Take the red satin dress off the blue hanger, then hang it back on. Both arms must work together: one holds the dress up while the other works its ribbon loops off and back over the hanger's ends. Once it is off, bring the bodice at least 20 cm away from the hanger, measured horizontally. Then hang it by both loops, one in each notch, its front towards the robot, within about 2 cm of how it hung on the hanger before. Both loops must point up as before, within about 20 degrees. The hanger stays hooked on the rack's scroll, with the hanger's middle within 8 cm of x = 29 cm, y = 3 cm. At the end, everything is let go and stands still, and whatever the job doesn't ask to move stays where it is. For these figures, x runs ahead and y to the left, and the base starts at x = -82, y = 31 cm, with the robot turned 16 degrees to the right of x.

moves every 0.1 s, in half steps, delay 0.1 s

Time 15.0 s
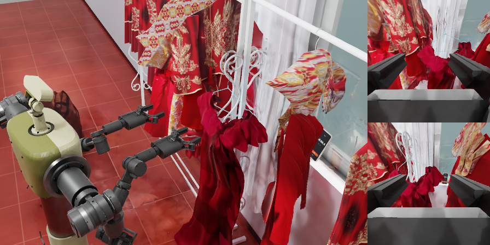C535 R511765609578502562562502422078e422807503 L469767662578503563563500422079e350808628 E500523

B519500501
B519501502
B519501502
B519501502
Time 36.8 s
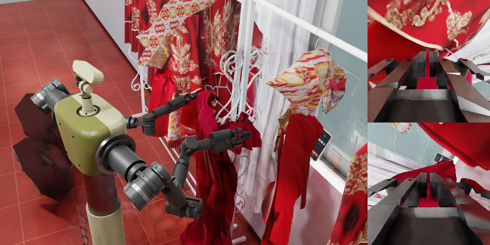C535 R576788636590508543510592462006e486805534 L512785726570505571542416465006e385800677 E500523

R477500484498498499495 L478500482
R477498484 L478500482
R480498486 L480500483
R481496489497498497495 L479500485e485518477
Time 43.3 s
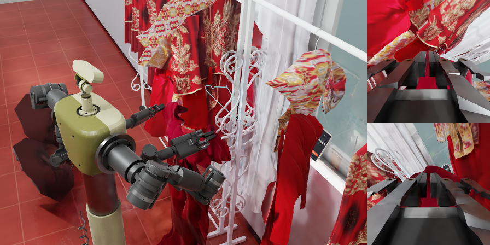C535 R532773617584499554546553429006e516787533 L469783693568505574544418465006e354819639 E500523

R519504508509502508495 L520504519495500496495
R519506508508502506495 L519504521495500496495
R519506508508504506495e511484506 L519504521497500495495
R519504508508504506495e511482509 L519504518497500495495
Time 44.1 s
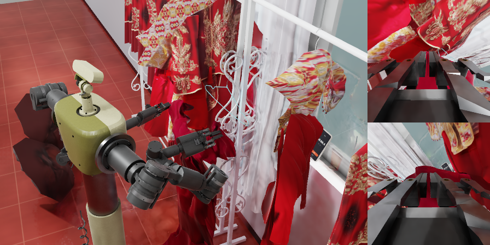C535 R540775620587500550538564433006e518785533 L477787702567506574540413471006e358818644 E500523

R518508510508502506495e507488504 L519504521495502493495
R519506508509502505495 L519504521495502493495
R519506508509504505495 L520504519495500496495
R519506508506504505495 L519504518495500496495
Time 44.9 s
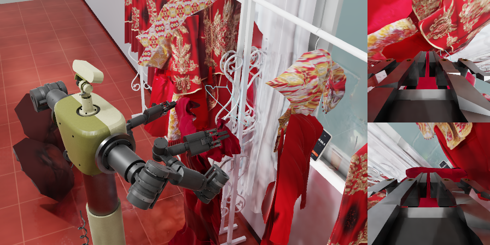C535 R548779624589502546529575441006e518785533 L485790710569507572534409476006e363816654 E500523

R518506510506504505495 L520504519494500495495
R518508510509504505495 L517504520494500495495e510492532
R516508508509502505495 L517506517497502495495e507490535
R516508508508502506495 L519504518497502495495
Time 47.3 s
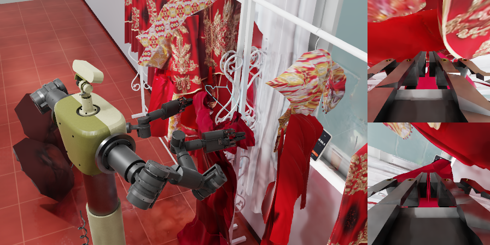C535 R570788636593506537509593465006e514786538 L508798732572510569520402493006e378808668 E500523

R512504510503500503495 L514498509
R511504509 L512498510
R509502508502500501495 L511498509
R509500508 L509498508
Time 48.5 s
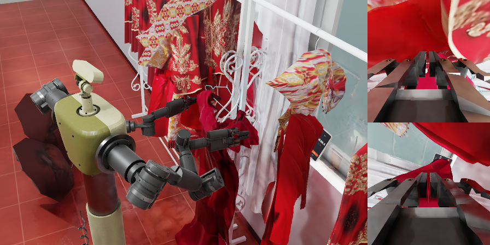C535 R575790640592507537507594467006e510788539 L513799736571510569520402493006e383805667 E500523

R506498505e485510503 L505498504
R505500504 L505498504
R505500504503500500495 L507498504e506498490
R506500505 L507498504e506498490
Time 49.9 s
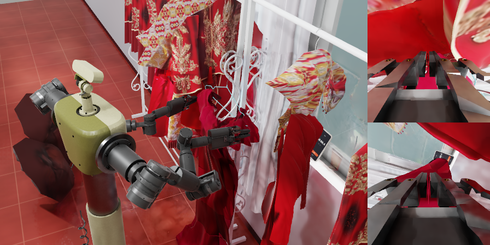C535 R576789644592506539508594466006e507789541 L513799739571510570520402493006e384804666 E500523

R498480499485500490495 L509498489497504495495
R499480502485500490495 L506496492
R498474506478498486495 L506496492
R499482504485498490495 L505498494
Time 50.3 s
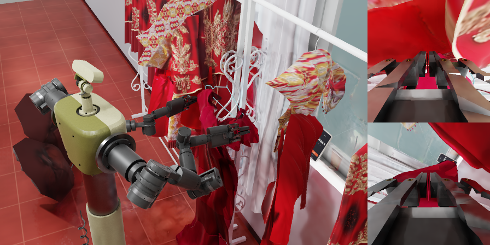C535 R575784645592503539517586453006e509787542 L513799739572509569519402493006e383804666 E500523

R496482507485498490495 L505498494
R494476510476498485495 L505496494e505500488
R496482507485498490494 L504496495e503500487
R497482510485498490495 L504496495
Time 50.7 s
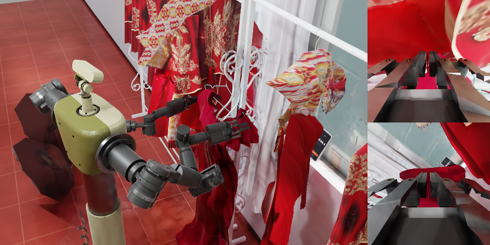C535 R574781646591501541525578442006e511785543 L514799738572509569519402493006e384804665 E500523

R493480515476496485495 L504498495
R495482509483498489495 L504498495
R494484510485498490495 L503498497
R491482516478498486495
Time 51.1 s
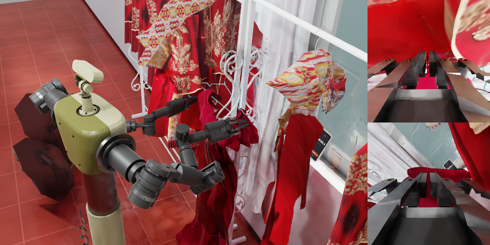C535 R573778648591499542531569434006e511783544 L514799738572509569518402493006e384804665 E500523

R494484513481498489494 L503498497
R493486515482498487494e495498506 L500496500
R490482521479496485494e494496508 L499498502
R489482519480496486494 L499498502
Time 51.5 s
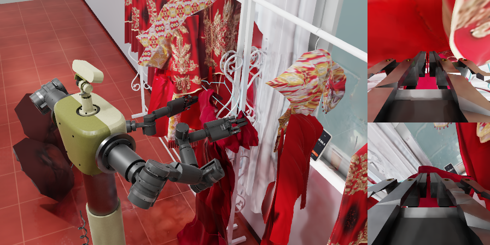C535 R573778650590498543536556425006e511782545 L515798737573508568517402493006e384804665 E500523

R489484519483498489494 L499498504
R489482522482498487494 L499498504
R489480522482496487494 L499498504
R489480519485496487494 L497500503
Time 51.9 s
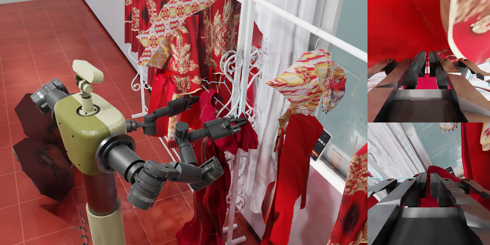C535 R573777651590498543539544419006e511780546 L517797736574508567517402493007e385804665 E500523

R489482519485496487494 L497500503
R489482520488496490494 L498500506
R486486520489496491494 L498498506
R486486520491496492494 L496498505
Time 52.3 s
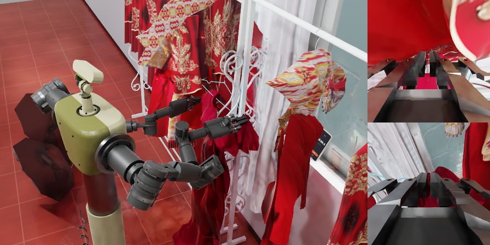C535 R573776652590497543541535416006e511778547 L519798735575508565517402493007e385804666 E500523

R488486518491496492494 L495500506
R488484518491496492494 L496500507
R491490514 L498500506
R496500507497498497494
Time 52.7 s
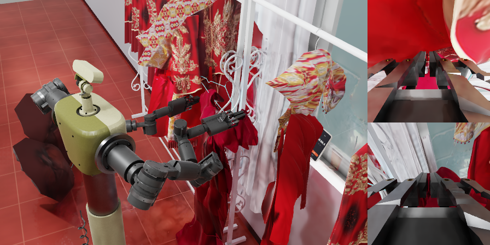C535 R570771656588494546546528416006e511777548 L516798737574509567517402494007e384805666 E500523

R494500508495498496494
R494498508493500496494 L499498502
R496498507493500496494
R496498507494498498494 L499498502e502500491
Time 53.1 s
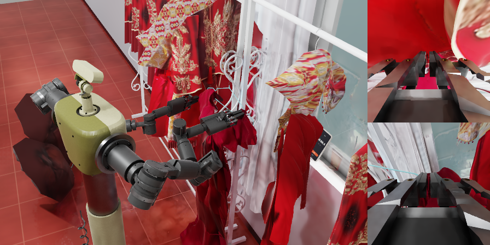C535 R568771659588494548548525416006e510776549 L515798738574509567517402494007e384805666 E500523

R496498507493498496494 L499498502e500500490
R495498506494500495494 L499500502
R495500506495500496494
R496498507494500498494 L499498502
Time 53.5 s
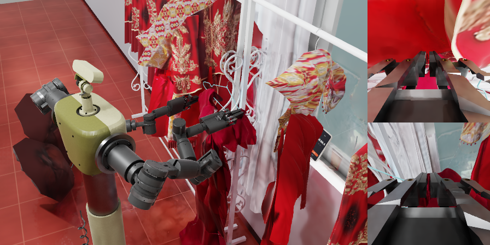C535 R567771660587493549549521415006e510776550 L515798739573509567517402494007e384805665 E500523

R496498507493500496494 L499498502
R495498506493498496494 L499498502
R497500503 L499500502
hold
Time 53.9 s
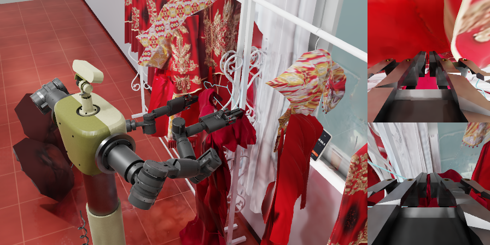C535 R567771661587494549550516415006e510775551 L515798739574509567517402494007e384805665 E500523

hold
hold
hold
R505492494497500497494 L506498492499500502494
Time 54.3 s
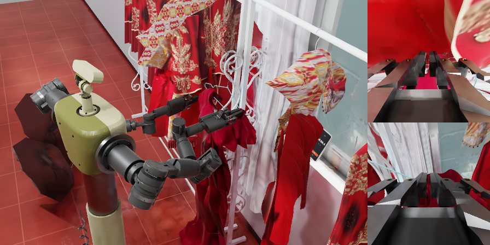C535 R567771661587494550550516415006e511775550 L515798739574509567517402494007e384805665 E500523

R512486489493498496494 L511496483497498503494
R509490492 L509496486
R509490492496500499494 L509496486
R509488492494500498494 L510494485
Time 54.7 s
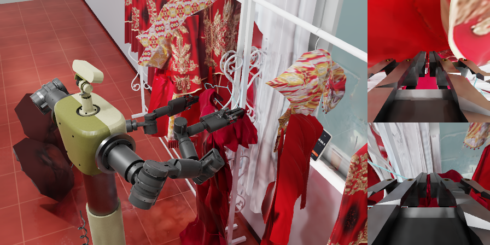C535 R568769661586495551551512415006e514774549 L516798737572510568519402495006e386804663 E500523

R511488493494498498494 L510494485499500502494
R511490493 L509494486
R511488493496498499494 L509492486497498500494e508492509
R509490495494498498494 L507492488e507492514
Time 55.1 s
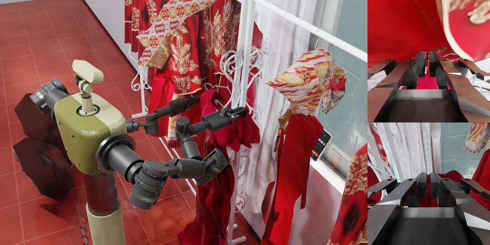C535 R570766659585496553553508415006e517773547 L518797734572512569519402497006e388803662 E500523

R508490496 L506492490
R508492496497498497494 L505496491498498499494
R507492498497498497494 L506494492
R507492498496498499494 L506492492
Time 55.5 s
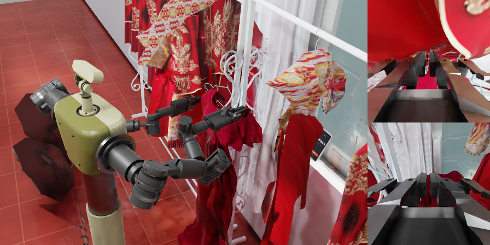C535 R572765658584495554554506416006e519772545 L519796732571512569519402498006e389802663 E500523

R507494498 L504494493497500500494e504494511
R507494498498500499494 L504496493e504492514
R504494498497500497494 L504494495
R504496498 L503496497
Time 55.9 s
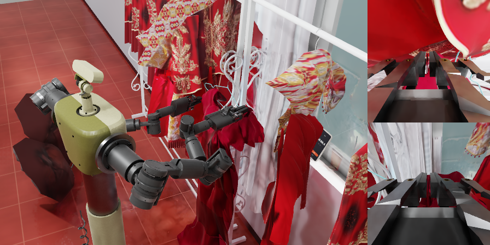C535 R572764658584496554554504416006e521771544 L520795731571513569519402499006e391801663 E500523

R510490498496496499494 L506492490497496500494
R517484496493494496494 L511486483
R512488495 L509486486e513488503
R504496498 L504494495e504494508
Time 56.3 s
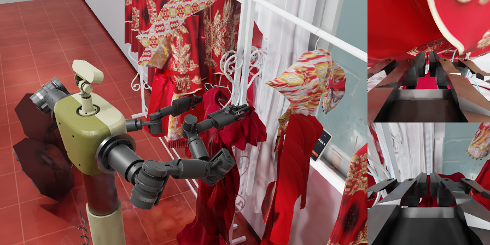C535 R575762658582496557557500418006e524769542 L521793729570514570519402500006e392799662 E500523

hold
hold
hold
R503504490511504509494 L499502502
R507510480523506516494 L495502503503500500494
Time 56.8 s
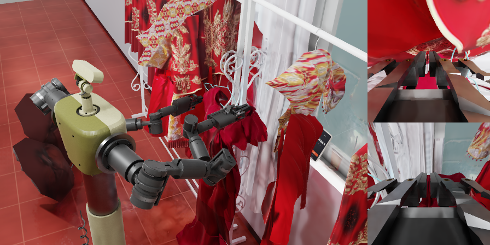C535 R575762657583496556556504417006e524770541 L521793729570514570519402500006e392799663 E500523

R504506485515504510494 L496500502
R504510485515504510494 L497500503503500500494
R507512480524506515494 L496502505504500501494
R504512485517504511494 L497502503
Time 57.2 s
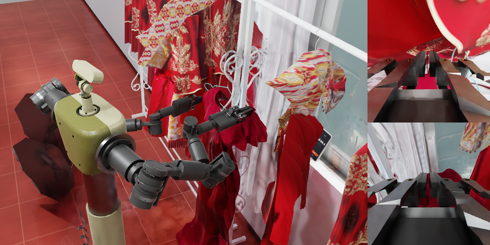C535 R577764653586496552551522417006e522773541 L520793729570512570519402498006e392800664 E500523

R502512486517504511494 L497502503e494500516
R504516480524504515494 L495502503502502501494e490500518
R502514486517502511494 L495500503
R503514487517504511494 L497502503502502501494
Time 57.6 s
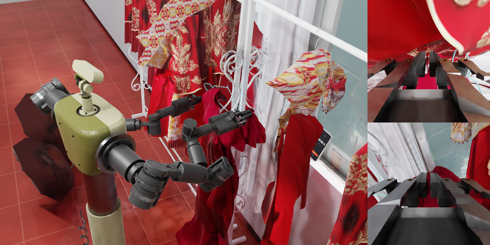C535 R577767649587497549546538420006e520778540 L519794730570512570520402496006e390800666 E500523

R504518483522506514494 L496502505504500501494
R502516486517504511494 L496500505
R502518488517502511494e481524495 L496500505
R502522488522504514494e477528496 L496502507502502501494
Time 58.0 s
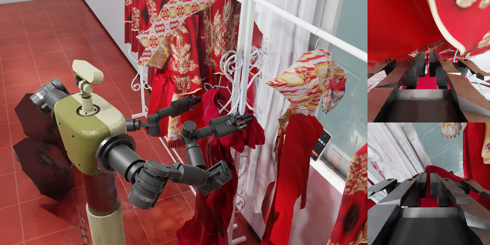C535 R578770646589498546540551424006e518781539 L519794730570511570520402495006e389801667 E500523

R501520490519504511494 L498502506
R499520492519502511494 L498502506503500500494
R502524491522504514494 L496502507
R501522493518504513494 L496502507503502503494
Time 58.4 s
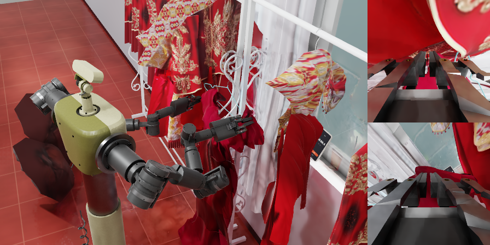C535 R579774644590499543533566432006e514785538 L518795732571510570521402493006e388801668 E500523

R500522494518502513494 L496502507
R501526493521502512494 L496502507503500500494
R500526494519504511494 L496502507e498502493
R500524497518504513494 L498502509e498504493
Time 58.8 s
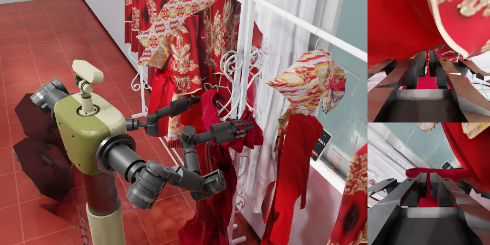C535 R579779642591500540525577442006e511788538 L518795733571509569521403491006e387801669 E500523

R498524499518502513494 L499502507502500501494
R498524499518502510494 L498502506
R498516499512502507494 L498500506
R496514502512500507494 L499500504502502501494
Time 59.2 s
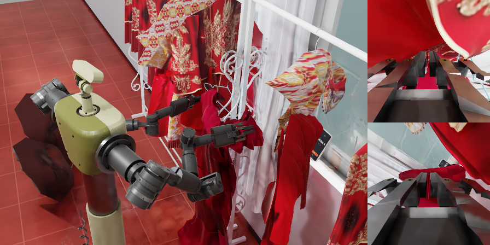C535 R580783641593502538519584449006e508790538 L518795734572509569522403490006e387802669 E500523

R496516502514500509494 L499502504
R496518502514500509494 L498502506e498502493
R497516503512500507494 L498502506e499504489
R497514503511500506494 L498502506503500500494
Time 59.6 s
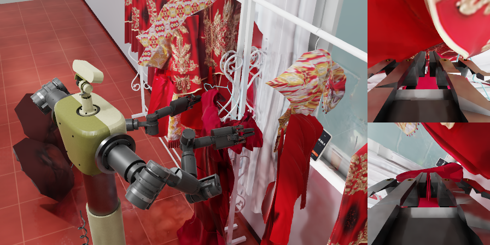C535 R581786639593503537514589456006e506791538 L519795734573508568521403489007e387802669 E500523

R496510505509500505494e485508503 L497502503
R496510505509500505494e485508503 L497502503
R498510506511500506494 L499502504
R496510507509498505494 L498502506
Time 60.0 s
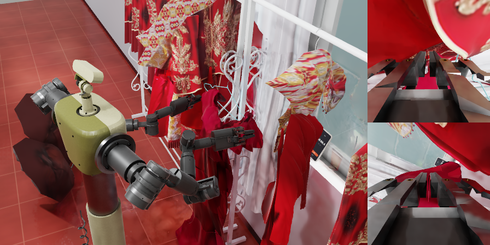C535 R581788639593504535511592461007e505792538 L519794734573507568521403487007e387802669 E500523

R496510507508498506494 L496504505500498503494
R498510506508498506494 L497504503
R496508507509498505494 L499504504
R496508507509500505494 L499504504
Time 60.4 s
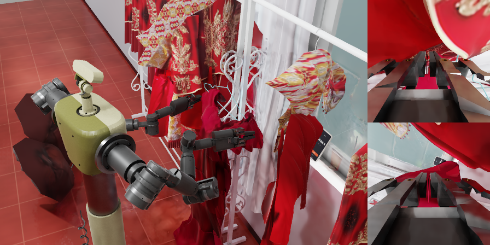C535 R581790639593505536508593465007e504793538 L519794734573507568521403488007e387802669 E500523

R496506507505500504494 L497502503
R497504510505498504494 L497502503
R500504510505496504494 L498504506502498501494
R500504510507496504494 L498504506e505500488
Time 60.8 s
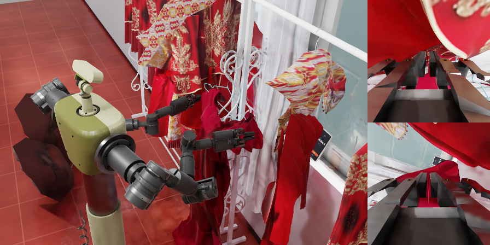C535 R582791639593506536507594467007e503793538 L519794735573506569521403487007e387802668 E500523

R501504511507496504494 L496504505e503500487
R501504511507496504494 L497504503500496500493
R501504511506498505494 L497504503
R500504510506498505494e489504504 L497504503
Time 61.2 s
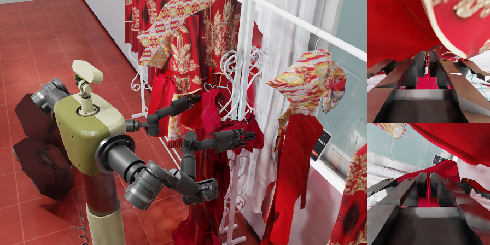C535 R583791640593506536506595470007e503793538 L519794735572506569520403487007e388802667 E500523

R495502509505498504494e489506501 L499504504
R495502506 L499504504
R495502506 L497504503
R495502506 L497504503
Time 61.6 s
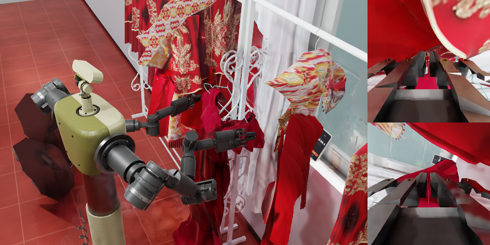C535 R583791639593507537505596471007e502793538 L519794735571506570520403488007e388802666 E500523

R496502505 B503500507
R496500505 B504500508
R496500505
R496502505
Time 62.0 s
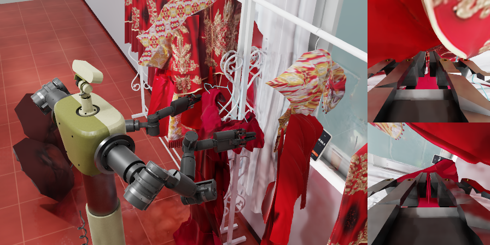C535 R583791639593507536505596471007e502793538 L519794735572506570520403487007e388802667 E500523

R496502505
R498500506
R496502507
R495502506
R495500506
R493492512494494498494 L493508499496498505493
R488484518487490497494 L487514500492498506493
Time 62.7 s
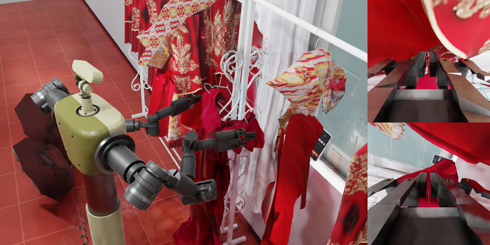C535 R582791641592507538506594467007e503793538 L517795735571509570522403489007e388802666 E500523

R486480520483492496494 L486518501492498506493
R489480517483494496494 L487514500493498505493
R493478512482496493493 L492506501
R495480512484496492494 L494504501496500502494e493498520
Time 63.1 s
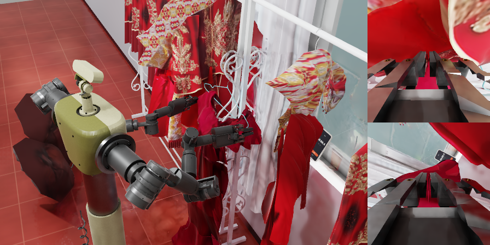C535 R580787646590509542511590457007e505791540 L514800737569514571527404494007e387803666 E500523

R494480513483496489494 Le494496523
R493480512482496487494
R493480512482496487494 L502498501
R493482512483496489494 L500498503
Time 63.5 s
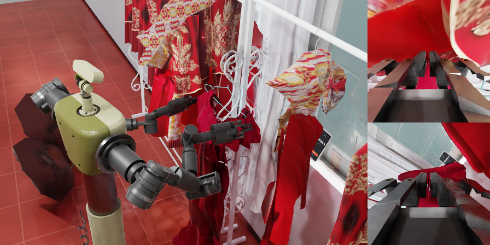C535 R579783648590507543521581445007e507789541 L513800738568516571528404494007e386803668 E500523

R493482512483496489494
R493484512483496489494
R495490509489498491494 Le494498513
R495490509491498492494 Le493498515
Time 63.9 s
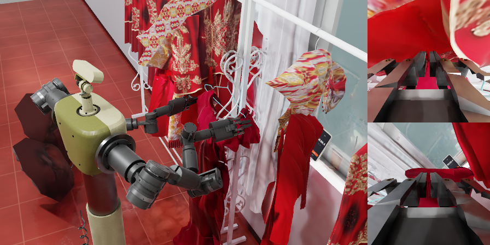C535 R577780651589504545529572436007e509786542 L513799738569515571527404494007e386803668 E500523

R494488511489498491494 L497498503
R494488511488498493494
R495492509489498494494
R495492509492498494494 L499500502500502500494
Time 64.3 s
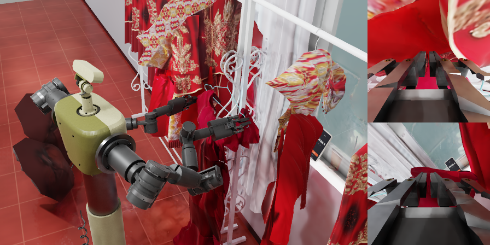C535 R576778653589503546533565431006e509785544 L513799738569515571527404494007e385803670 E500523

R495492509492498494494
R495492509491498495494
R496494507491498495494
R495494506494498495494
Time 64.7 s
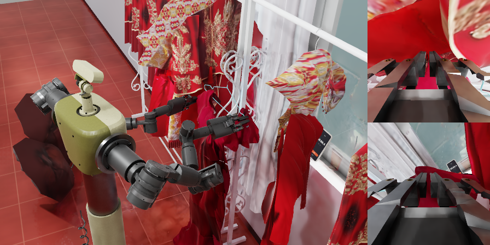C535 R575777654588503547537559428006e509784544 L513799738569515571527404494007e385803670 E500523

R495494506494498495494
R498496506495498496494
R498498506495498496494 L499500502
R496498505495498496494
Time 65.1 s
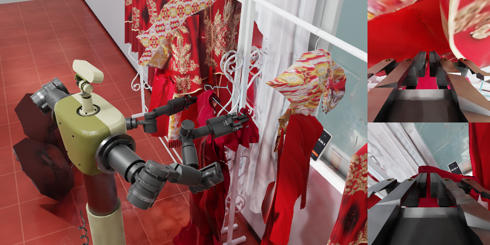C535 R575776655588501548540555426006e510783545 L513799738569515571527404494006e385803670 E500523

R496496505494498498494
R496496505493500496494
R498496506495500496494e493500505 L502498501
R496496507495498496494 L500498503
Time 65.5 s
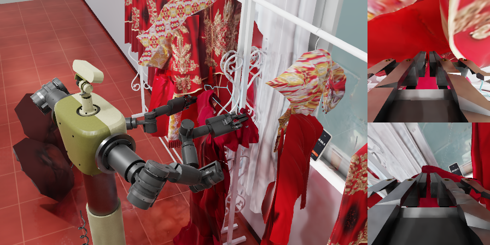C535 R574775656587501549542550424006e510782545 L513799739569515571527404494006e385803670 E500523

R495496506495498496494
R495496506494498495494
R496498505
hold
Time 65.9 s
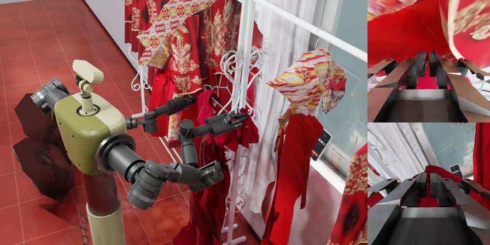C535 R573775657587500550544546423006e510782545 L513799739569515571527404494006e385803671 E500523

hold
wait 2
R499490504491500495494 L500496500500500497494
R497480510482500490494 L500492500
R499474510481500489494 L504492495500502497494
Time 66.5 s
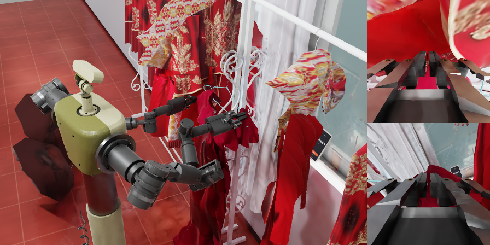C535 R572773659587501550546538420006e511780546 L513799738570515570526404494006e385802670 E500523

R501474508483498489494 L508492494498500496494
R503476503485496490494 L512492489
R504480501485496490494 L513492485497500497494
R506486499491498492494 L507494488
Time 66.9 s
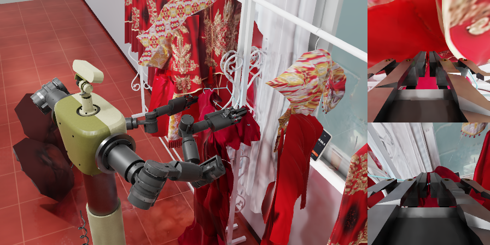C535 R573768660585500552550525417006e513777547 L515798736570515570525403496006e387802669 E500523

R506488499492498494494 L508494491
R506488499491496495494 L509492489
R506488499491496495494 L509490489
R506490499494498495494 L506492492500498500494
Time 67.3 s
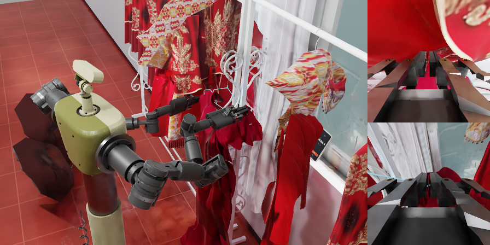C535 R574766660584501554553518417006e516775545 L517797734570515570524403497006e389801668 E500523

R508488499492498494494 L509488489502498501494
R510484501489496491494 L512480486504498501494
R510482501488494490494 L513476485504498501494
R510484501486494491494 L514478483505498504494e519484508
